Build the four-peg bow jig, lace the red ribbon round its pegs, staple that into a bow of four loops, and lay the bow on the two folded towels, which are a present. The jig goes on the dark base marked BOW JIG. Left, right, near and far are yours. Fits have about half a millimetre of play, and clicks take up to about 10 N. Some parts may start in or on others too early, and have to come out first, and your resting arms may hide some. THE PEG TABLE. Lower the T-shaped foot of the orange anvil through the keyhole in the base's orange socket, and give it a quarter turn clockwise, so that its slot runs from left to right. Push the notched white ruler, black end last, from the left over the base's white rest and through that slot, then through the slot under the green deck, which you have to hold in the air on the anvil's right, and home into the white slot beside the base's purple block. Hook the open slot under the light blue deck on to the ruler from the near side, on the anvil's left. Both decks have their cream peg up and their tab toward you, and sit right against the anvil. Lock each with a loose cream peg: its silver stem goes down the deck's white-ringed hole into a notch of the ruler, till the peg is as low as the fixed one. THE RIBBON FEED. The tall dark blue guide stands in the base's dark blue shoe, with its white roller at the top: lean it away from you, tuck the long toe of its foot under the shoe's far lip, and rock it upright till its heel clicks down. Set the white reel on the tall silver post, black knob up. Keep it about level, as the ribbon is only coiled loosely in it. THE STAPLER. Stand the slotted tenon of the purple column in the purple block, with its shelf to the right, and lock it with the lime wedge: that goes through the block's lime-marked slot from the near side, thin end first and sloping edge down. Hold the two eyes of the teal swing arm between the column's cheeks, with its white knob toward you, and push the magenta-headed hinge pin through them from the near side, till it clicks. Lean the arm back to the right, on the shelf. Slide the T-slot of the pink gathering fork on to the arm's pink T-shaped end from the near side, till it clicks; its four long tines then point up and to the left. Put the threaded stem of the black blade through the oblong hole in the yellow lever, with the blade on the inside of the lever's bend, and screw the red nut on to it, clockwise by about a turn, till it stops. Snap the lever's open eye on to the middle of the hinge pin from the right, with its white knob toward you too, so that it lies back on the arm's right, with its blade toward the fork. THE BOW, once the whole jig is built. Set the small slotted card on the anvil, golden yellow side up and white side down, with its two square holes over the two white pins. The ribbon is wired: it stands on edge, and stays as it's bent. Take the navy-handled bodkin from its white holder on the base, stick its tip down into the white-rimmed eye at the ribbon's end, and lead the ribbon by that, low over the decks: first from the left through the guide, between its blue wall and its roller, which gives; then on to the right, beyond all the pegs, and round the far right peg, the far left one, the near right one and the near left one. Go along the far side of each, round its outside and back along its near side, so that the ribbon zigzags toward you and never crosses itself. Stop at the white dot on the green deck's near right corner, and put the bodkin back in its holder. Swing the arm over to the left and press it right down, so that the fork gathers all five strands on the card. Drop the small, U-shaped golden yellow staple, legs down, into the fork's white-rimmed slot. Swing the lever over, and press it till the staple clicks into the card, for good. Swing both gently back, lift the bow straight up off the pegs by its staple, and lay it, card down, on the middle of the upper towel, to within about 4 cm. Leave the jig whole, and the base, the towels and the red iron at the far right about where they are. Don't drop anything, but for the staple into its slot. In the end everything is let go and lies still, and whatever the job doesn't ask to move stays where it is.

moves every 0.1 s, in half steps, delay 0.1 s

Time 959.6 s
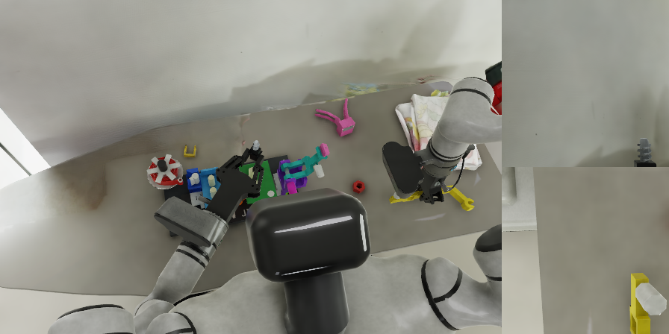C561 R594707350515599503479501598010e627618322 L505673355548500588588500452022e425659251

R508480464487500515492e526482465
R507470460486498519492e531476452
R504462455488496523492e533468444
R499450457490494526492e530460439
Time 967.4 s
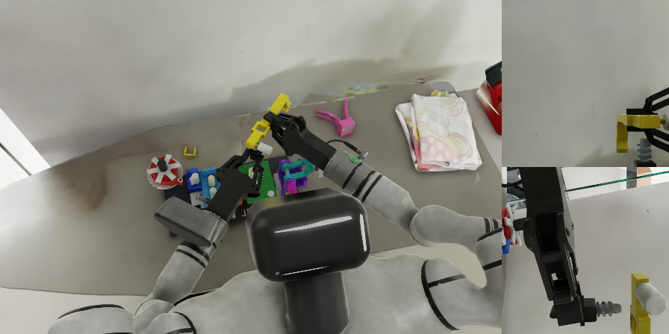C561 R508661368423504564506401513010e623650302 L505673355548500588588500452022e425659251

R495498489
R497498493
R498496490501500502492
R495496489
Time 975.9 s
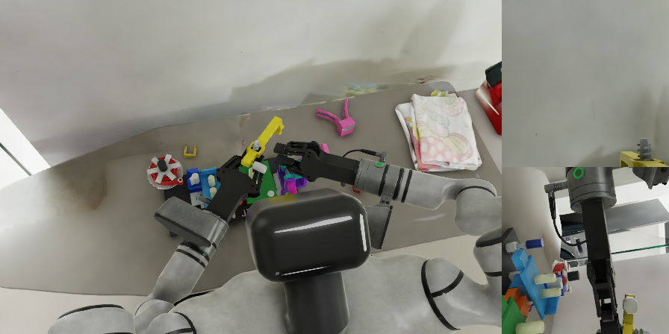C561 R514667353408518534487402516026e631617317 L505673355548500588588500452022e425659251

R527472517505488481500e484392513
R527466521505490481500e484400503
R525464522505494482500e483410492
R523466523506498484500e484424487
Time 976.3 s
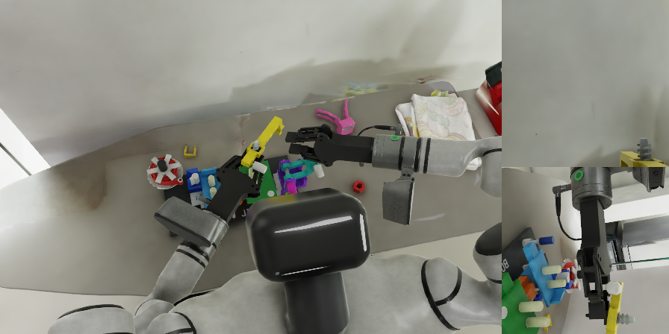C561 R520661356408530527473405515026e628597319 L505673355548500588588500452022e425659251

R519470518504500489500e487442484
R513476516505500491500e490458487
R508484509504500494500e494476492
R503494503e497490497
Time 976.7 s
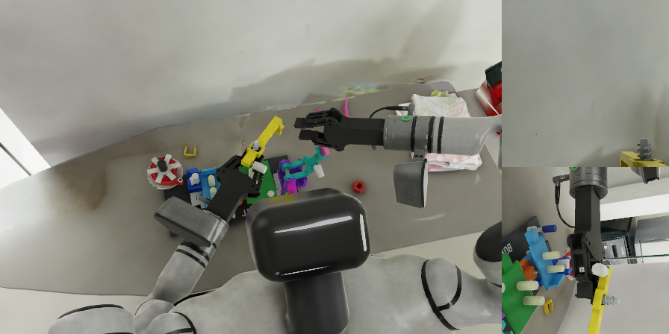C561 R523656359411535528467407513026e626586317 L505673355548500588588500452022e425659251

hold
hold
hold
hold
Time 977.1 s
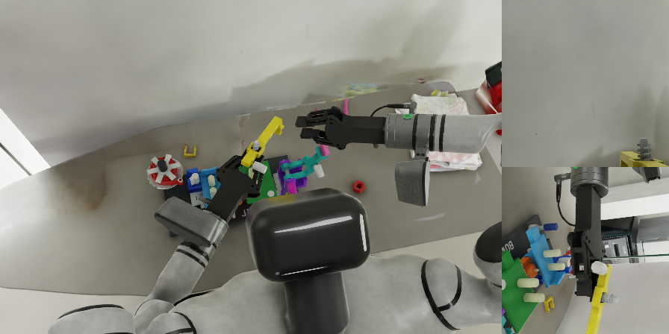C561 R523656359411536528466407512026e625585316 L505673355548500588588500452022e425659251

R499500503e499502503
R502506510503500497500e500502504
R504516520504502494500e499504507
R506522528506504489500e498508510
R509528535507504486500e498508510
R513532545510506483500e497510512
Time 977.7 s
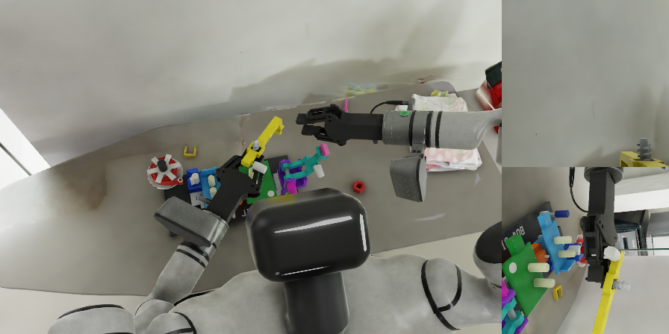C561 R525659364414541531460409510026e625585318 L505673355548500588588500452022e425659251

R515538550510506478500e497512514
R517540554508508477500e496514515
R523542558509508474500e495514518
R527542556508508473500e493514518
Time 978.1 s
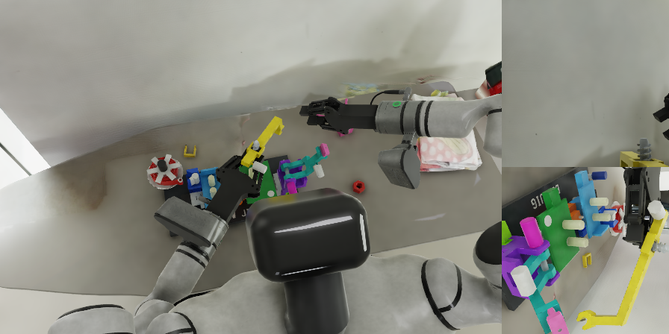C561 R529667375423552538446416506026e624588320 L505673355548500588588500452022e425659251

R529542557509508470500e491516519
R531542552507508471500e492518521
R535542546502508471500e488516523
R535540541504504468500e486514523
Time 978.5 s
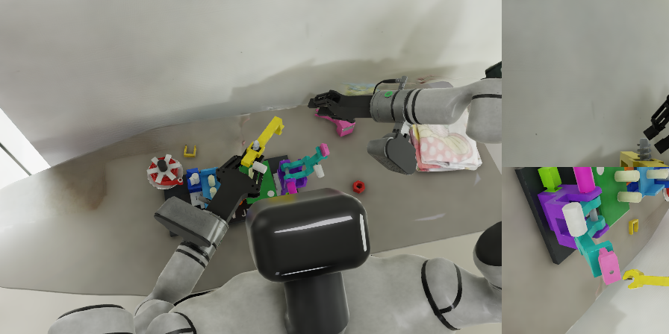C561 R536676386438564545430429505026e623591324 L505673355548500588588500452022e425659251

R535536531496506471500e486516523
R536536522495504469500e486518523
R535534511491504469500e485520522
R535532500489500470500e484520522
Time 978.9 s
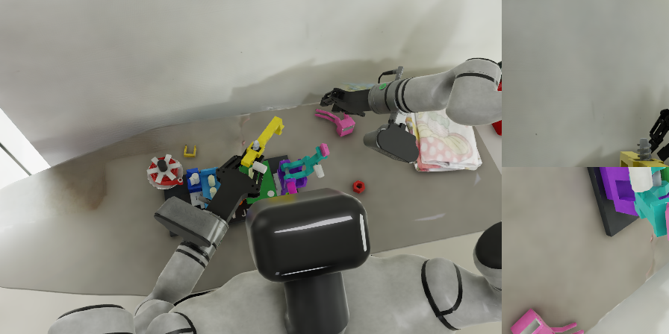C561 R543683392454576547417445508026e621593328 L505673355548500588588500452022e425659251

R534528488485498471500e485518520
R532526478484496472500e483516521
R528520468483496475500e483516521
R526516460481494476500e482516519
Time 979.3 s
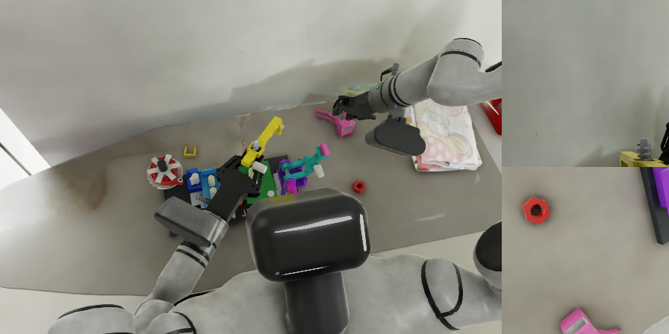C561 R552689389473589537406468511026e617597332 L505673355548500588588500452022e425659251

R523512453479492476500e482516519
R520508450480490478500e481514517
R516504447479488483500e483514516
R516500447480488485500e486512513
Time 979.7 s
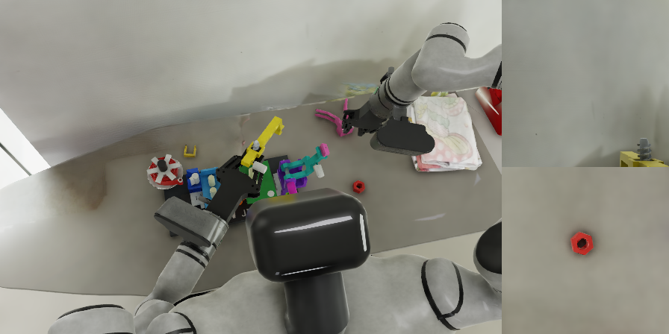C561 R557691381486596525402483509026e614600336 L505673355548500588588500452022e425659251

R516498447478488485500e484512513
R513496451481488486500e484510513
R509494455483490490500e487508510
R507492462485490491500e489508509
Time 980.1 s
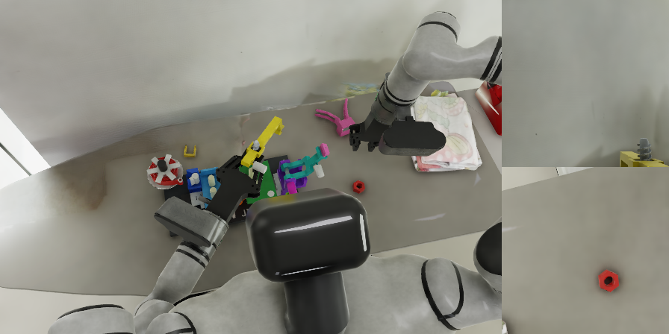C561 R561691369496600508400496500026e611602338 L505673355548500588588500452022e425659251

R506492469489492494500e492506506
R503494477492494497500e495504504
R503496488495496498500e496502502
R500498496e496502502
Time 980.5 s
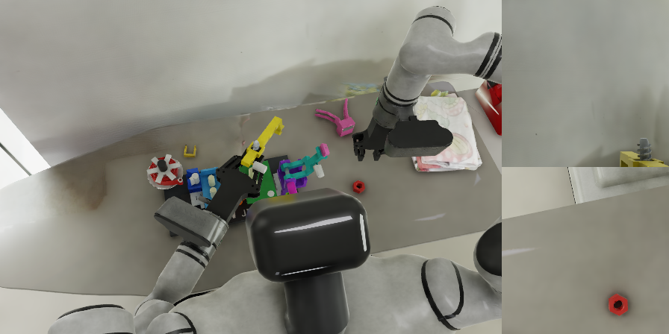C561 R562690364500600501400500495026e609603339 L505673355548500588588500452022e425659251

hold
hold
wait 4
R498504501500500500510
R500508500500500500510
